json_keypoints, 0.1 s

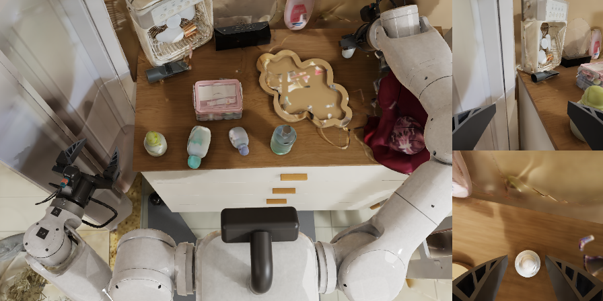R 614 -320 63, 45 12 -89, 23 -97 -1, 43. L 295 359 117, 93 -27 -26, -28 -96 2, 90. Camera -16 60 1083, 29 -1 -96, -2 -100 1
{"right": {"points": [559.9, -334.0, 168.9, 606.7, -289.7, 62.9, 621.1, -350.6, 62.3]}, "left": {"points": [184.0, 391.9, 147.8, 280.2, 306.6, 118.1, 310.5, 412.1, 116.2]}}

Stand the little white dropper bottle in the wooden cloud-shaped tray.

{"right": {"points": [559.9, -334.3, 164.1, 611.4, -311.5, 57.7, 616.0, -331.0, 57.6]}, "left": {"points": [184.1, 391.7, 147.8, 280.2, 306.4, 118.1, 310.6, 411.9, 116.1]}}
